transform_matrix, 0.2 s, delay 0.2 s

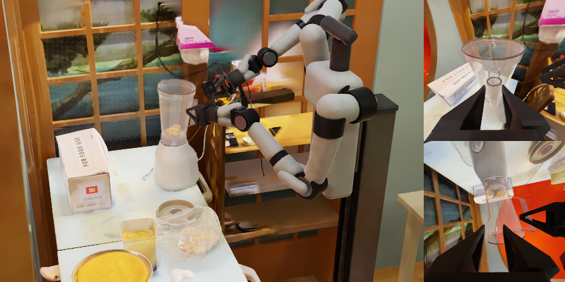R 281 -377 323, 86 -6 -51, 16 98 14, 34. L 366 -294 312, 49 -86 -15, -87 -49 -2, 33. Camera 890 1701 1203, -26 -86 -44, -96 28 0
right matrix: -0.494 0.157 0.855 0.281 0.202 0.977 -0.063 -0.377 -0.846 0.141 -0.514 0.323; gripper: 0.034
left matrix: 0.060 -0.872 0.486 0.366 -0.141 -0.490 -0.860 -0.294 0.988 -0.017 -0.152 0.312; gripper: 0.033

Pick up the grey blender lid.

right matrix: -0.493 0.157 0.856 0.281 0.201 0.978 -0.063 -0.377 -0.846 0.141 -0.513 0.324; gripper: 0.036
left matrix: 0.050 -0.870 0.491 0.367 -0.135 -0.493 -0.860 -0.294 0.990 -0.024 -0.142 0.314; gripper: 0.036
